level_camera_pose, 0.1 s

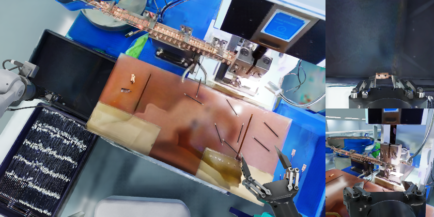R 245 608 59, -20 27 94, 98 -2 21, 88. L -440 936 319, 9 97 23, 91 2 -41, 36. Camera 771, 0 96 27, 100 0 0
R561652265480527594598498521088 L390734330509597523591502459036

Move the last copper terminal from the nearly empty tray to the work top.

R561652265480526594598498521088 L396717331509596525593501462031
